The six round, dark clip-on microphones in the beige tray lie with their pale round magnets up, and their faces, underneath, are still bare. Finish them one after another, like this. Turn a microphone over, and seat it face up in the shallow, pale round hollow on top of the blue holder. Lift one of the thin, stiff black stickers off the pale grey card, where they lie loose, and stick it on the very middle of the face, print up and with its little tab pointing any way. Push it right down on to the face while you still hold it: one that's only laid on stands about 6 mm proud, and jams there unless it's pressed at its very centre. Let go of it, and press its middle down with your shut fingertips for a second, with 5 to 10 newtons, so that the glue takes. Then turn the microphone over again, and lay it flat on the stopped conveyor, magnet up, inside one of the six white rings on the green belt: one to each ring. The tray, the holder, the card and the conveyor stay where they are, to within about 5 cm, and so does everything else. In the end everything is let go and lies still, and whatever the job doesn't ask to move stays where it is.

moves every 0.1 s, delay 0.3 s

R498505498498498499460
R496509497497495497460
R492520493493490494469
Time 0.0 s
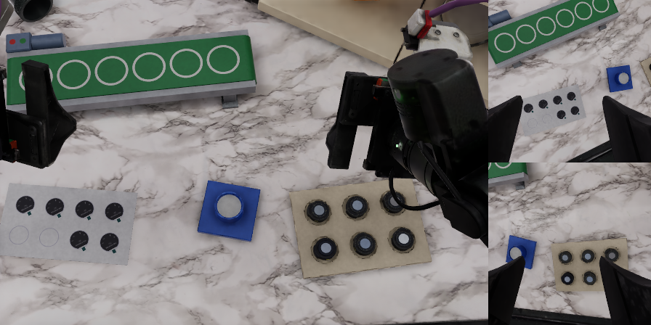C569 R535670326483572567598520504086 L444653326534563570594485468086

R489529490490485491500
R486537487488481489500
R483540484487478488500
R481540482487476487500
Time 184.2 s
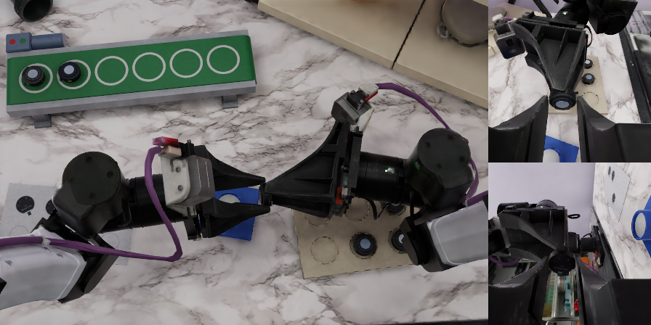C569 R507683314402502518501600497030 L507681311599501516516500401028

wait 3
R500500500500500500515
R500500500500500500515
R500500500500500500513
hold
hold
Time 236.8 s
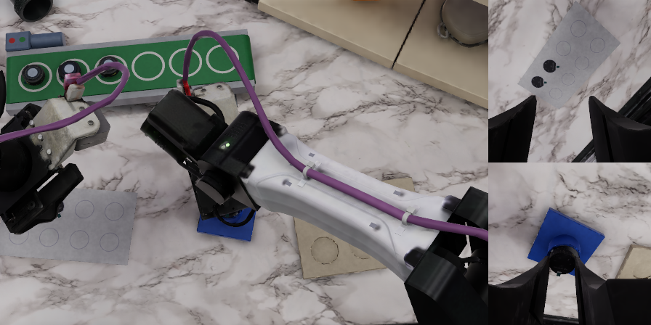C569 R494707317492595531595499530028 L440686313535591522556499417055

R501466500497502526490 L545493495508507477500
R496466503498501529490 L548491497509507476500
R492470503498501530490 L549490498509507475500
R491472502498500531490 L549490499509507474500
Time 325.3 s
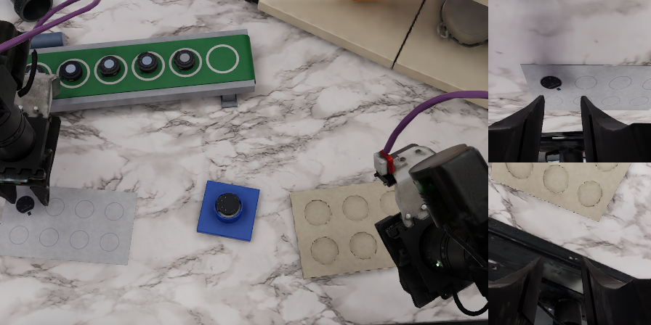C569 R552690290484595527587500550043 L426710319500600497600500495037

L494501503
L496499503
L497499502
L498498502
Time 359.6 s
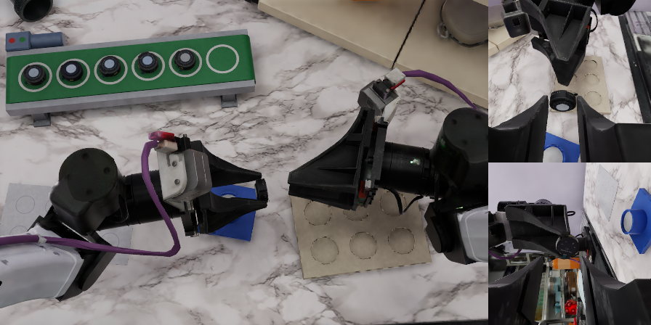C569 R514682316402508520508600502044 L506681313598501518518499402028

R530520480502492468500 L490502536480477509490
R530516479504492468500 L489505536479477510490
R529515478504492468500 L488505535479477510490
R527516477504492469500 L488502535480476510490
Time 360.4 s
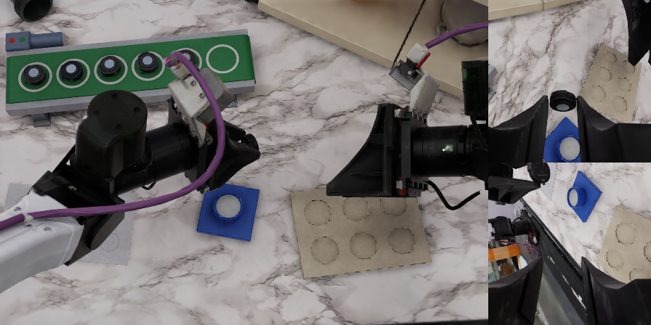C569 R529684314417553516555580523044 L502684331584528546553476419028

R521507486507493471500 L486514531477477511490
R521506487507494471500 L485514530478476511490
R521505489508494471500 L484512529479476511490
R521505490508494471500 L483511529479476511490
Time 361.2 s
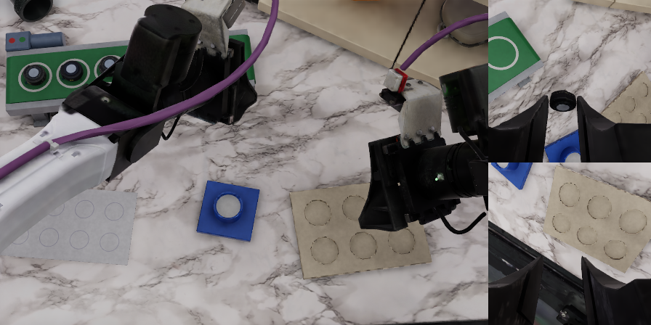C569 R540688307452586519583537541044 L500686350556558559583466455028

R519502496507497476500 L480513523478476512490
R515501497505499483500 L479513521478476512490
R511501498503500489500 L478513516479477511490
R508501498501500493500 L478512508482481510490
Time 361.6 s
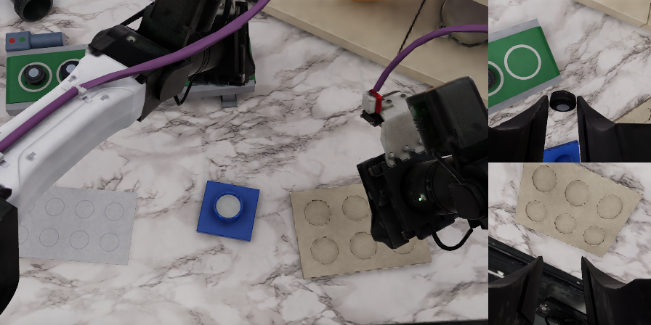C569 R544690305473593524587513548044 L498688361539572557592467478028

R505501498500500496500 L479512503484483509490
R503502497499500497500 L480510501486485509490
R502501497 L483507502488487507490
R501501497 L483506502490488507490
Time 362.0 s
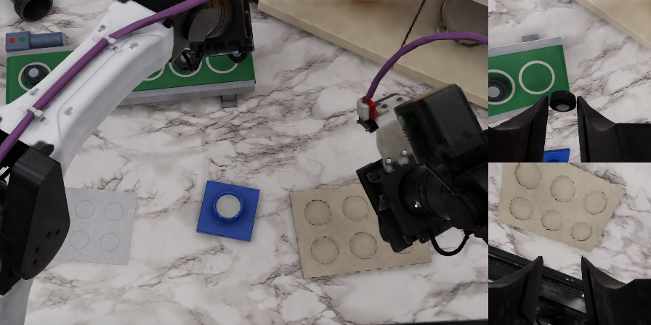C569 R547689305482594528587503549044 L497690369526582552596472497028

R501501497 L483506500491490506490
L483506500493491506490
L485506500494493505490
L486506500495493504490
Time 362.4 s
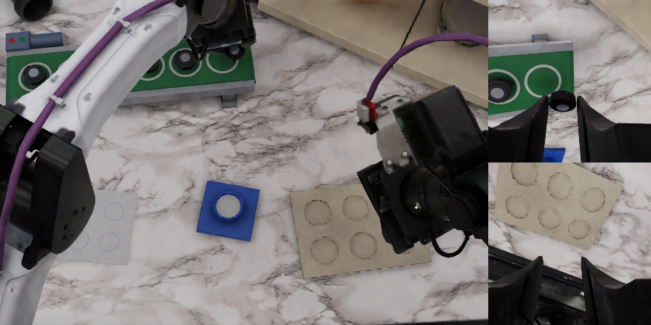C569 R547690305484595528587501549044 L496693371516588545597477510028

L487504500496494503490
L488501499497495503490
L489498499498496503490
L490497500499496503490
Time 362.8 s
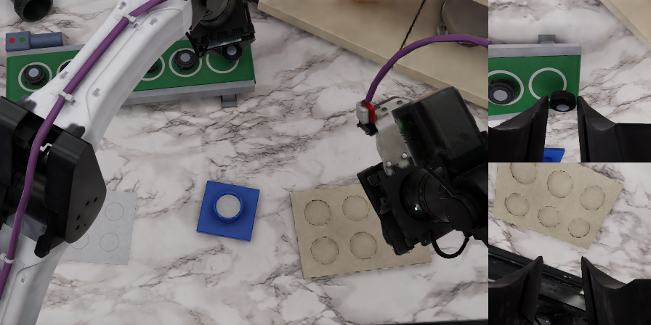C569 R548690304484595527587500549044 L495696372513590542597480515028

L490497500499496502490
L490498500499497502490
L491498500499497502490
L493498500
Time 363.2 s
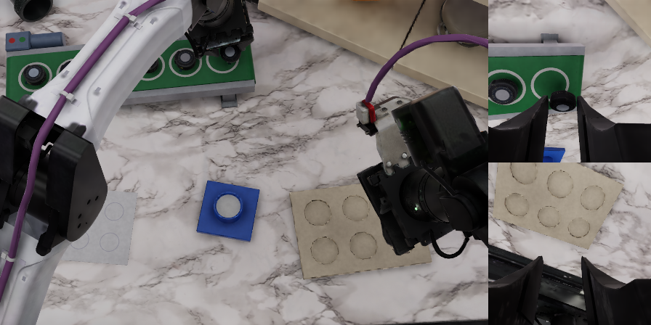C569 R548690304484595527587500549044 L494696371512591541597480516028

L496498501
hold
hold
hold
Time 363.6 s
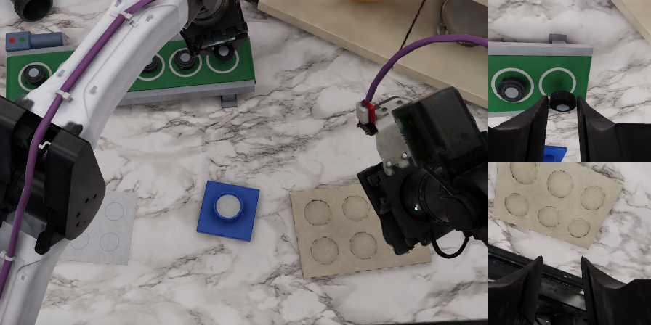C569 R548690304484595527587500549044 L492696371509591540597482519028

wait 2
L501503501
L501506503
L500508503
L500509503
L500508503
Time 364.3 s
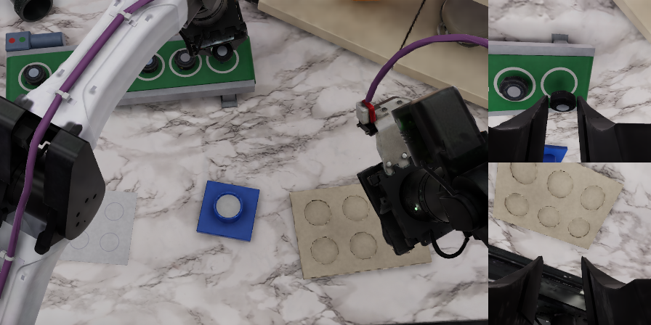C569 R548690304484595527587500549044 L491696371508591540597483519028

L499507502
L499507500
L499504500
hold
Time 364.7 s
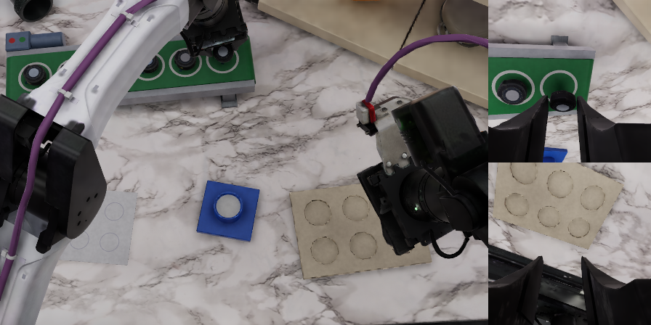C569 R548690304484595527587500549044 L491697372508591540597483519028

hold
L499504502500501499517
L498507502500501499517
L499505502500501499516
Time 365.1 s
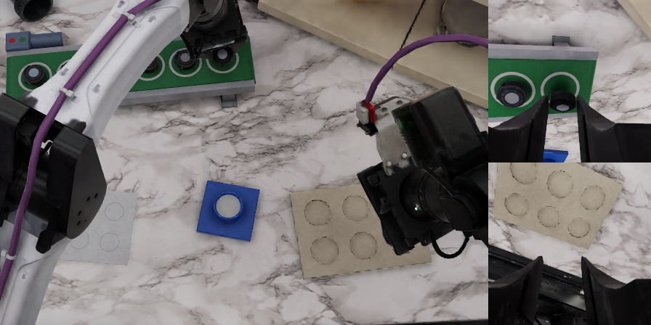C569 R548690304484595527587500549044 L491698372508591540597483519028

L500504501
L502496500
L502492499
L501484497
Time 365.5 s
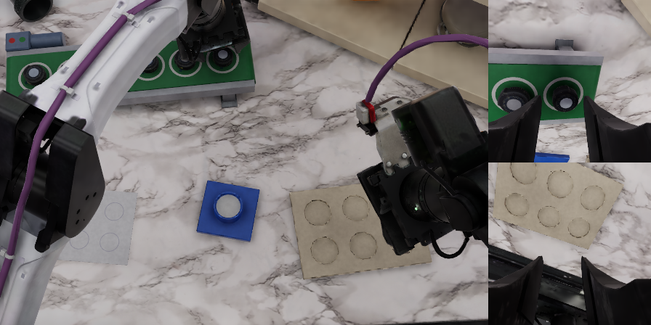C569 R548690304484595527587500549044 L490700372508592539596483520043

L500476496
L497466489
L494462483
L491466477
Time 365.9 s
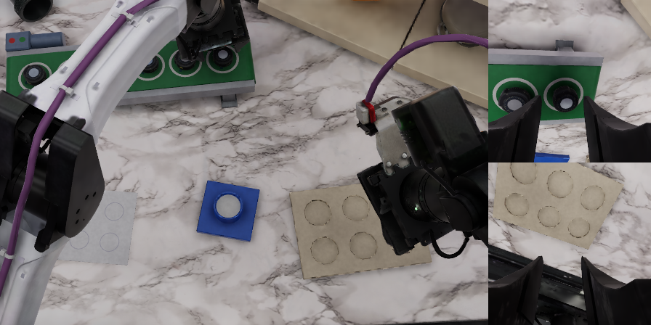C569 R548690304484595527587500549044 L490699372508591540596483520043

L490462475
L492464478
L494470482
L497479486
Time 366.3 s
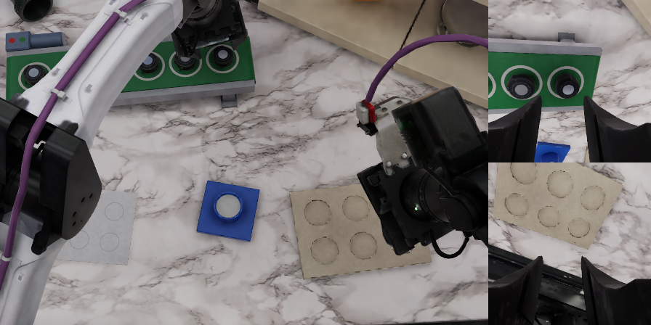C569 R548690304484595527587500549044 L489695370507592539597484520043

L498486489
L500488492
L501486494
L501486495
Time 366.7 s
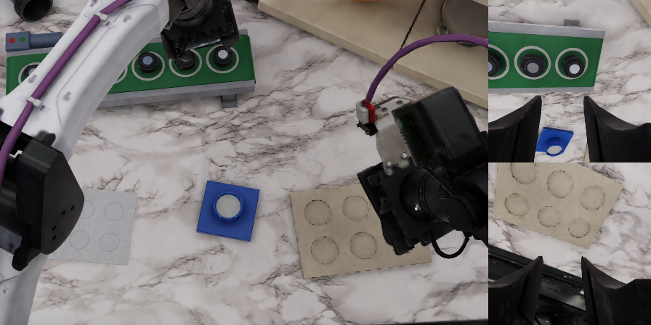C569 R548690304484595527587500549044 L487689366507592539596484520043

L501485495
L502486495
L502488496
L502494496
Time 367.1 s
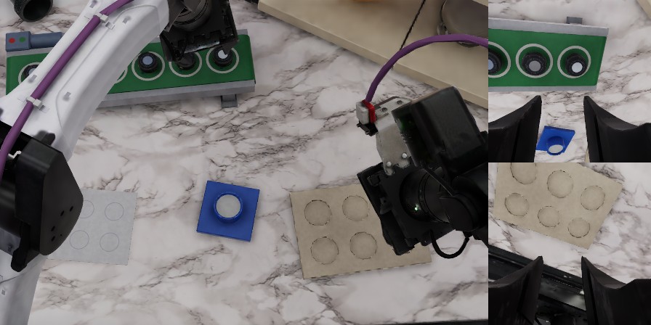C569 R548690304484595527587500549044 L487689365507592539597484521043

L502501497
L501505498
L501506498
L500505499
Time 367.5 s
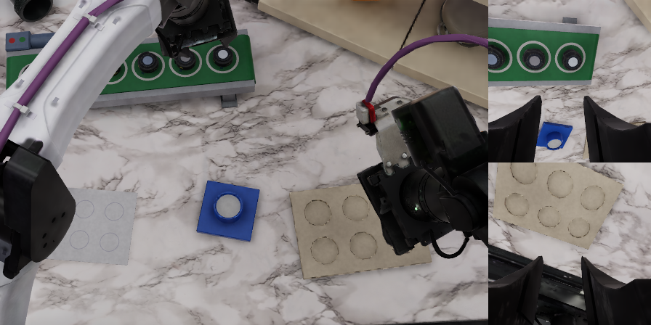C569 R548690304484595527587500549044 L487684365509591541596481520043

L500505499
L500505500
L500505500
L500505500
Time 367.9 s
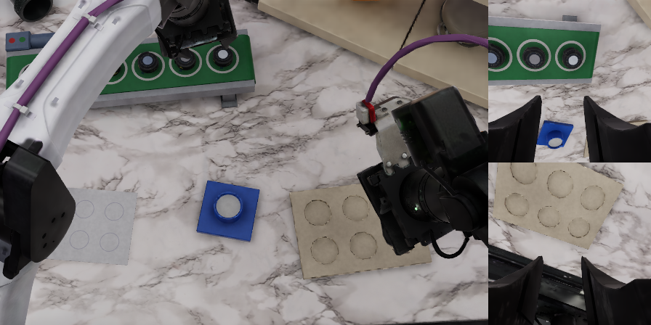C569 R548690304484595527587500549044 L487685365509591540596482519043

L500504501
L500504501
L500504501
L500504501
L501504500
L501504500
L501504501
L500503501
L500502501
hold
L501497501
L501497500
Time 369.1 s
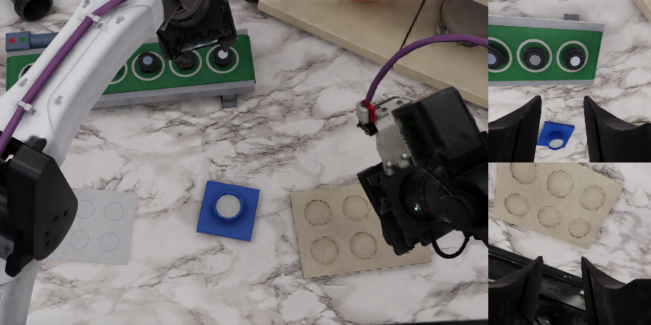C569 R548690304484595527587500549044 L486686364509592539597483519043

done
